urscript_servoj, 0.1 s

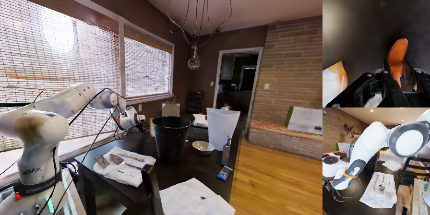R joints 30 66 -7 -70 -25 167 43, 773 378 24, 55 9 -83, -16 99 0, 26. Camera 8 -625 549, 69 69 -20, 71 -70 3
servoj([0.5317, 1.1593, -0.1157, -1.2226, -0.4296, 2.9178, 0.7504])
rq_move(181)

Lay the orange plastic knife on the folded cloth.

servoj([0.6457, 0.7473, -0.2130, -1.7171, -0.4986, 3.0144, 0.8690])
rq_move(254)
